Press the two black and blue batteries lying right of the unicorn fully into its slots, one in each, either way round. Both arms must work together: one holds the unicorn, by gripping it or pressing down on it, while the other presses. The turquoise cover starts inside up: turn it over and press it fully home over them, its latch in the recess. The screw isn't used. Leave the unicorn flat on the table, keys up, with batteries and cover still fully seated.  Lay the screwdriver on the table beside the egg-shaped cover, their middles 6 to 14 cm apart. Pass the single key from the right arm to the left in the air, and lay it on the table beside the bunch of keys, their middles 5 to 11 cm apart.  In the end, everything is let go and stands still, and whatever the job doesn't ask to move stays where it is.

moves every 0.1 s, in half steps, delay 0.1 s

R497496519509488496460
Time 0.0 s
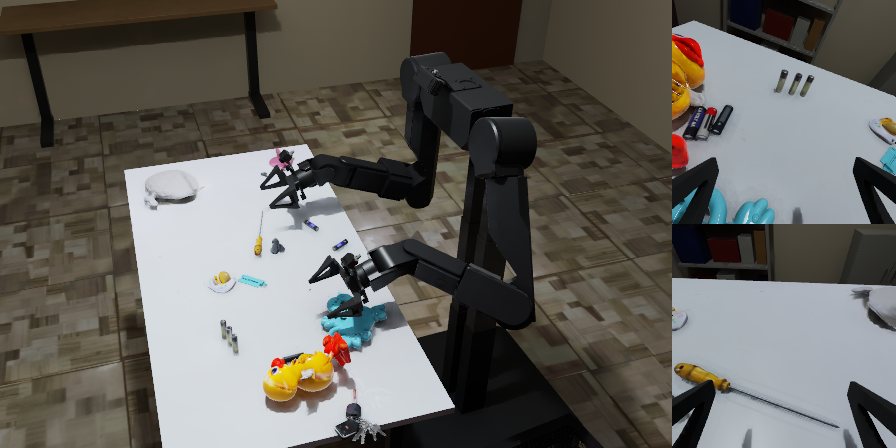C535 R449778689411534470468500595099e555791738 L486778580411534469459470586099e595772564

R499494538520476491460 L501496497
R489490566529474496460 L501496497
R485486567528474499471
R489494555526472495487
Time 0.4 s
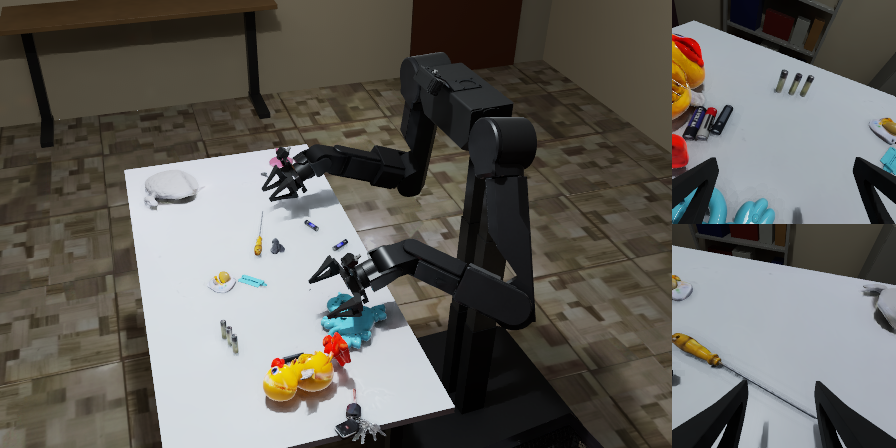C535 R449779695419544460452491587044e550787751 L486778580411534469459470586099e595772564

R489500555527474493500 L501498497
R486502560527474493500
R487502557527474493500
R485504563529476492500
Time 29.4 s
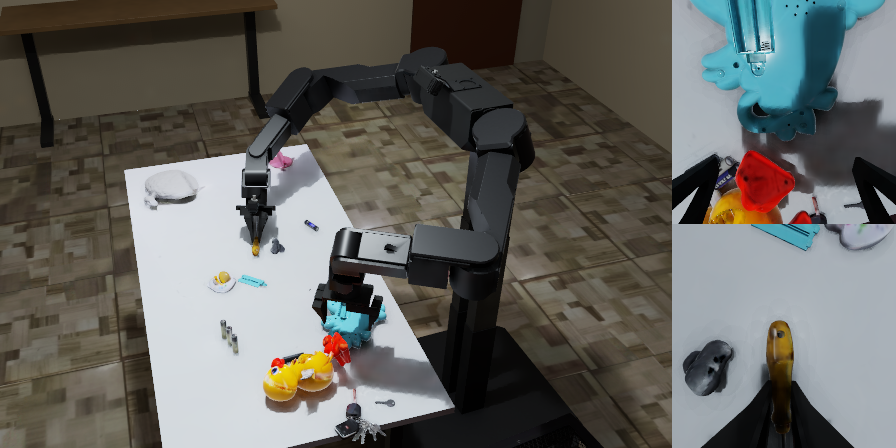C535 R444797661499584445400499500014e474717746 L503783563500600502597501476099e564714538

R508508503 L496506517500514500500e482472503
R506508504 L496504506494514501500
R504508505 L496504506496512502500
R506508504 L496506510498514501500e484468503
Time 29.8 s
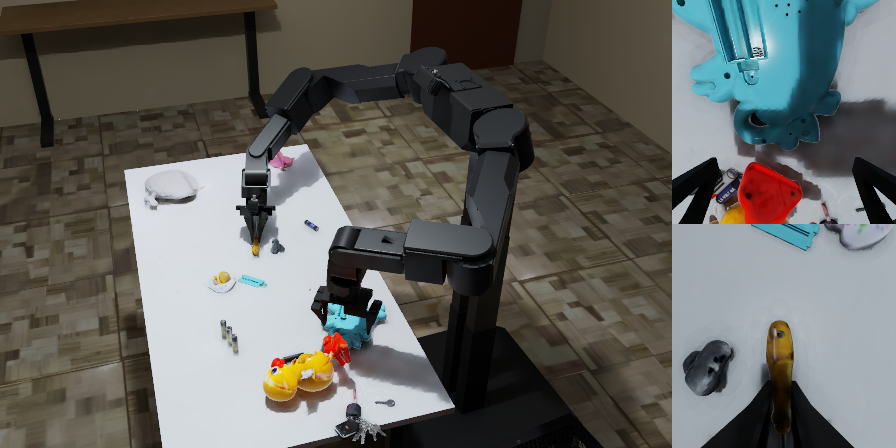C535 R444797661499584445400499500014e474717746 L503787564501600501595499469099e561711539

R506508504 L496504510499514503500e480458504
R506508504 L496496502496510502500
R506508504 L501494502
R506508504 L499494503
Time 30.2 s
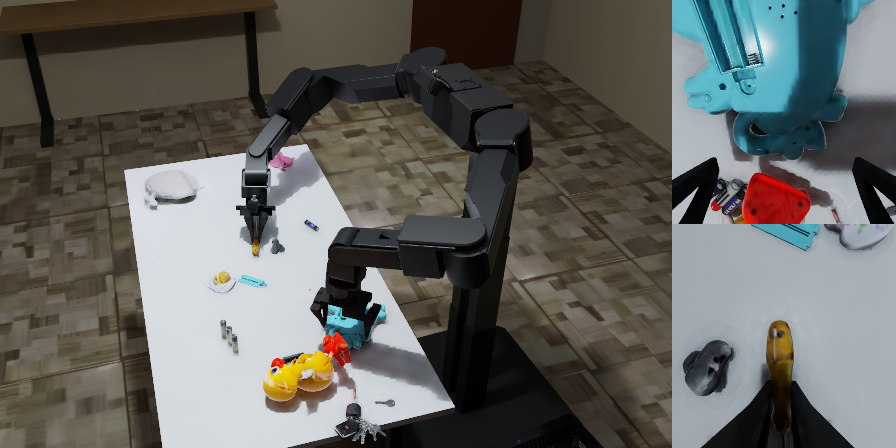C535 R444797661499584445400499500014e474717746 L502789565501600500593499463099e558707539

R506508504 L495490504
R506508504 L495490504
R506508504 L495490504
R506508504 L495492504
R506508504 L499496503
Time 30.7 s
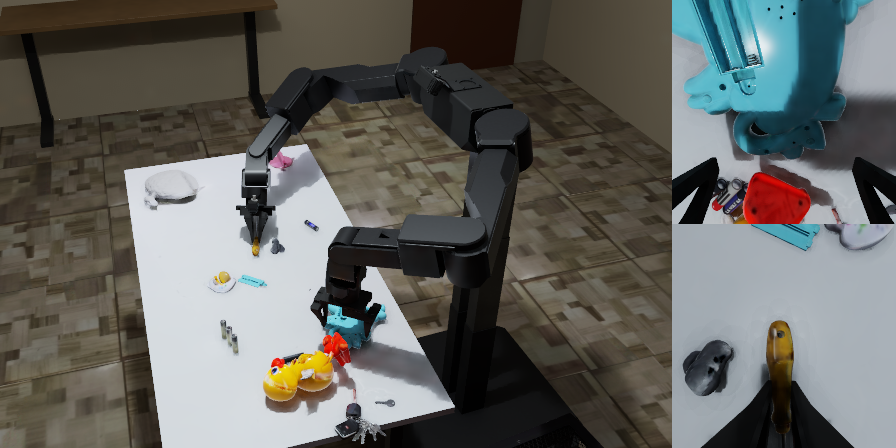C535 R444797661499584445400499500014e474717746 L502788565501600500593500462099e558707539

R508508503
R506508504
R506508504
R506508504
R500480500502502499500 L498516501
R492450497502506499500 L497534503499500498500
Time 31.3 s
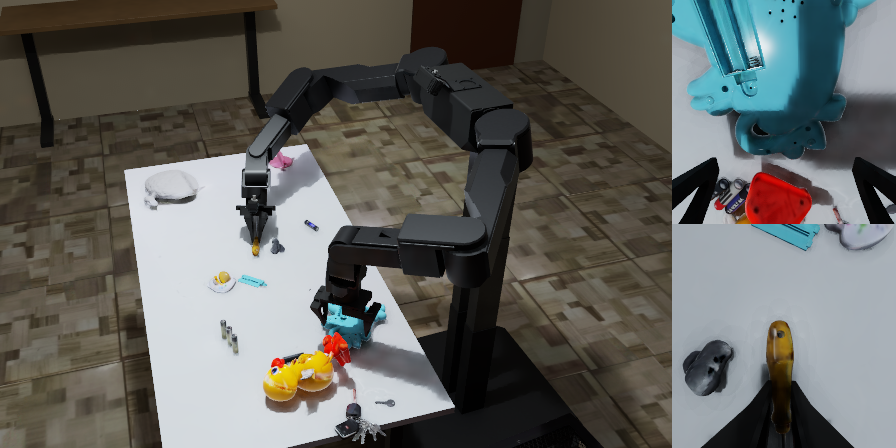C535 R444797661499584446400499501014e474717746 L502788565500600500592500462099e558707539

R490450496 L501534502
R465448478494510502500 L507534501e483492507
R437444468495520504500 L508524492e489484505
R420438456496524506500 L506518484
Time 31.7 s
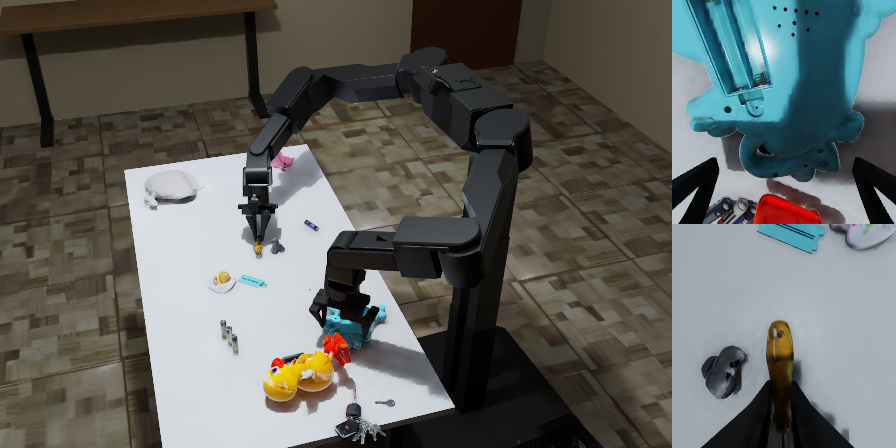C535 R444795660500586448400503506014e474716745 L502793568501600501592500460099e556707540

R421448438494522507500 L495514489
R423464435494520507500e487506443 L496516491
R422476444495522504500e490512441 L501522493
R439476463495518504500 L504518494e489492505
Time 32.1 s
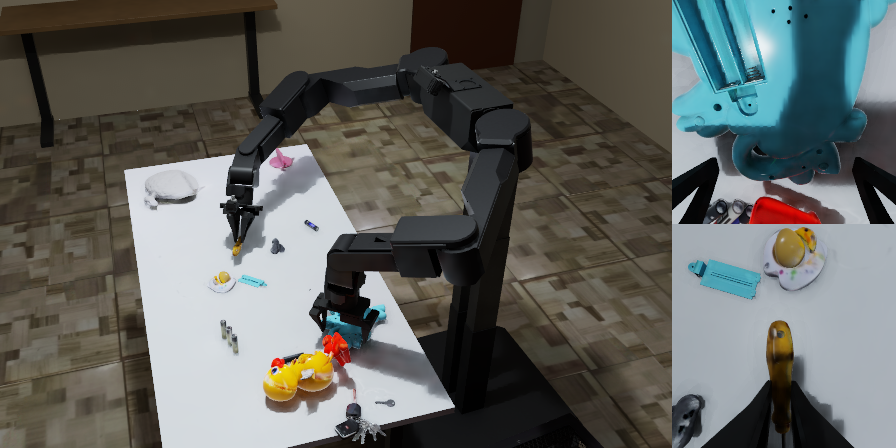C535 R432789651490585448402500519014e471716737 L501794567500600500592500461099e555706541

R446490471498518501500 L506522493e489492505
R439492463498522501500 L504518490
R426488449496524502500 L493514490
R449482456494514502500 L497510493
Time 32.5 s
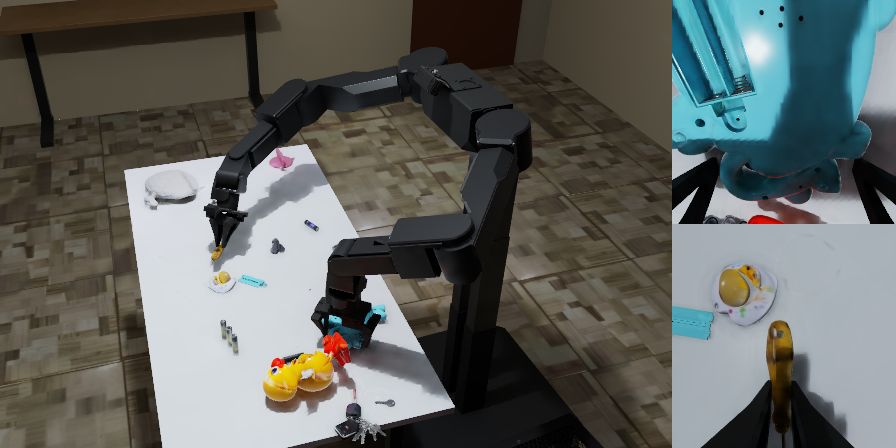C535 R421789644483585450405500532014e470718727 L502798567501600500592499461099e553706541

R447490466497518503500 L501510493500498500495
R441496473497522503500 L501508493500498500495
R440500471496522502500 L503508492
R461500469496514500500 L505508491e494494502
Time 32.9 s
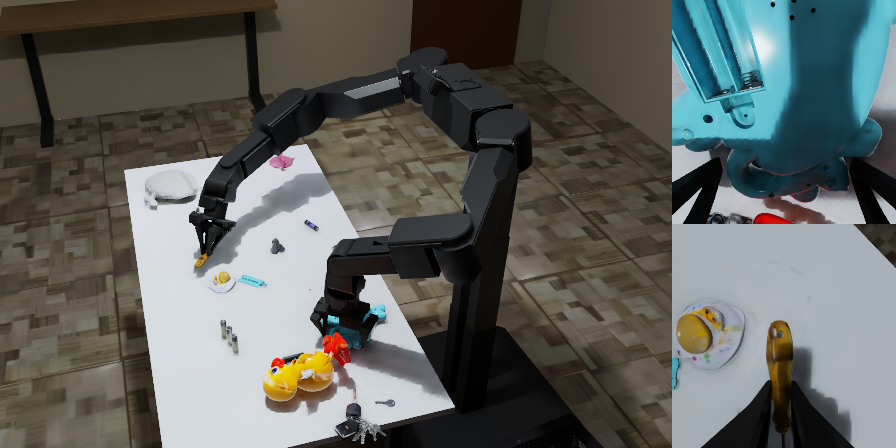C535 R413791638477585453409499542014e470719715 L501798567500600500592500460094e553706542

R471506482496512502500 L505508491e493492503
R474508496496512502500 L503502492
R480510500498510501500 L492496497
R484504494498506501500 L496498500
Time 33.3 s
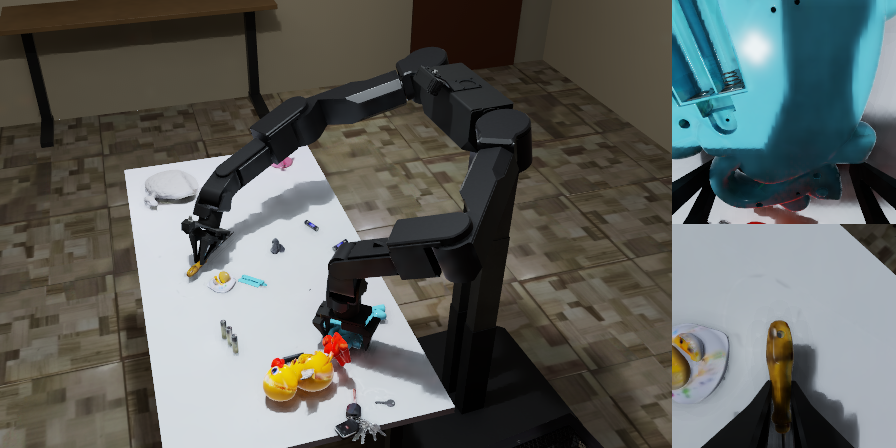C535 R409795635475585454412500548014e471721707 L503799566502600500592498461094e553705542

R488498488496504502500
R489494489e503506492
R490498496 L498500501500500500471
R492500497 L501502502499500498471
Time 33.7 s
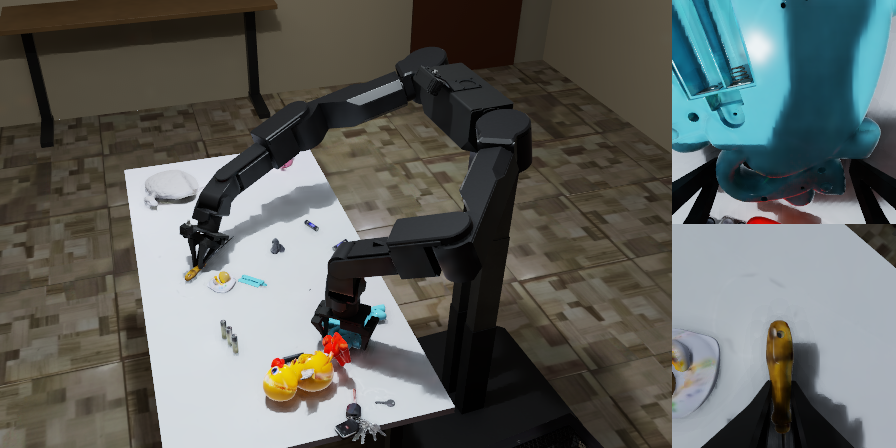C535 R408797634473584454413500550014e472723704 L502799566501600500592499461088e552705542

R493506499 L502502499499500498483
R495504498 L500502500500500500484
R497504499 L502502499500500500484
R500504500503502501526
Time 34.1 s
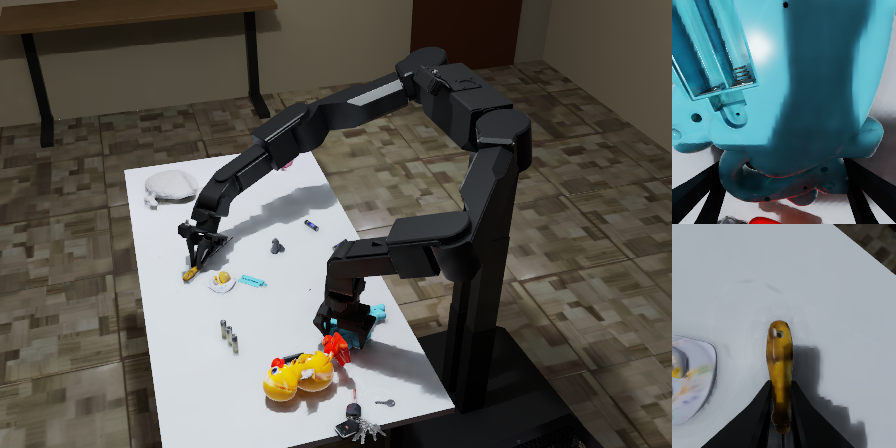C535 R407797634473584452414501550014e472724703 L502799566501600500592499462082e552705542

R500504500502500499526
R501500497500498500518
R492490497
R493488499
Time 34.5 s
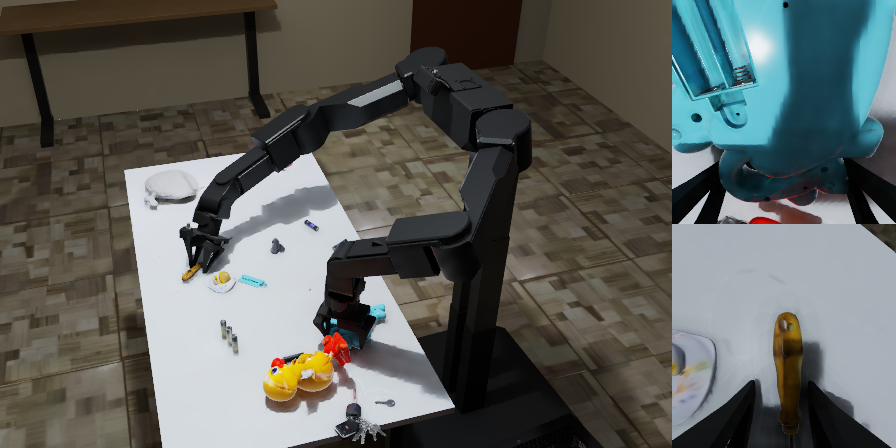C535 R408799634474584453414501550038e472725703 L502799566501600500592499462082e552705542

R493488499
R496492500
R498496501
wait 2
R497498503
hold
R499468503 L500480500
R502436504 L498460501
R528428505501500497489 L496464528501492502490
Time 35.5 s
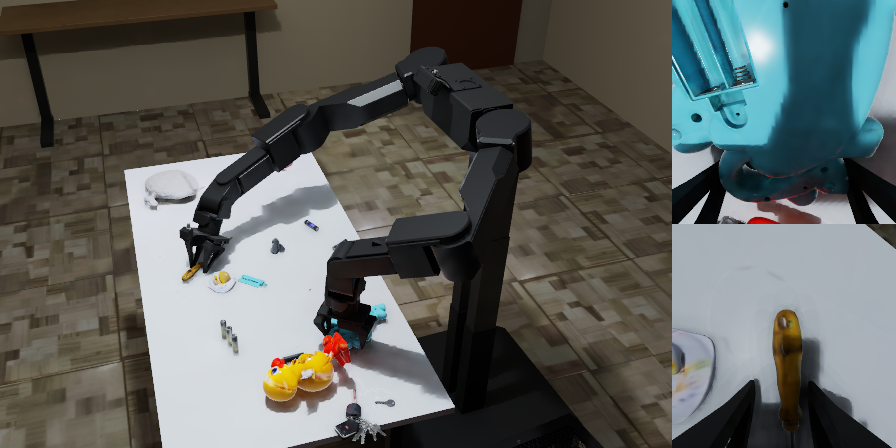C535 R409798634474586456414500551038e472724705 L502798566502600500592498462082e552705542

R549438512502504495489 L493476555500482504490
R569464503501498493493 L496492562502484504490
R583480495501496493500 L502502560503484501490e484506509
R587490500503500492500 L496496567503482501490e477498512
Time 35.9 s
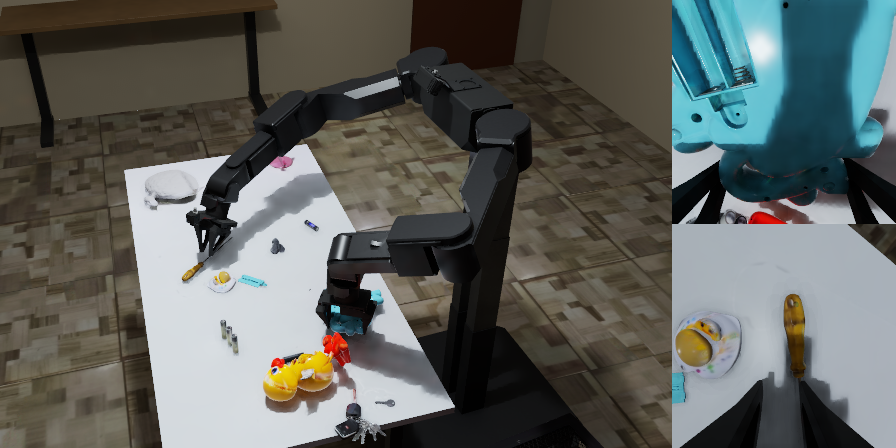C535 R415788638473588461416499555027e470721718 L503795574502600500597498476082e552705542

R588496508504500490500e508522549 L497492564498488501490
R589504515506500489500e509528546 L494490568501486502490
R588510513505500491500 L498492568501484502490
R586502513505500491500 L498492568501486502490
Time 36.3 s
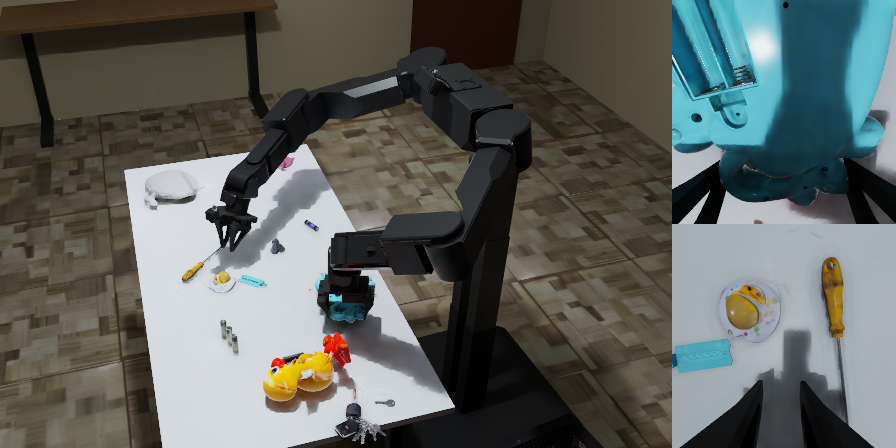C535 R430787640476591466418500558027e471723725 L503795585502600500600498492082e548706544

R583500517508500492500 L503494573503486501490
R584504519508500492500 L507498573503486501490
R584508519508500492500 L510500574503486501490
R587508520509500490500 L514508553504496498490
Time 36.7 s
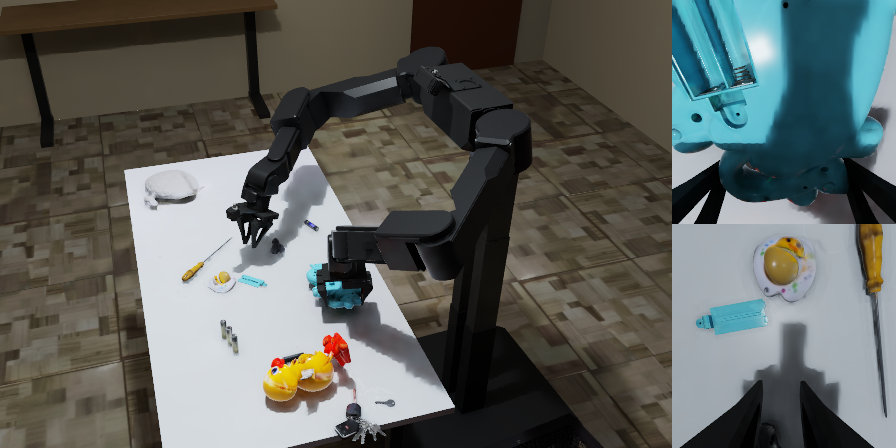C535 R444786643479594472420501561027e472724730 L502794595500600499600500507082e545707546

R587506520509500490500 L509512531504504498490
R582506519508500492500e507522512 L501512513
R584508519509500492500e508522508 L498514510
R588508519508502488500 L498514512
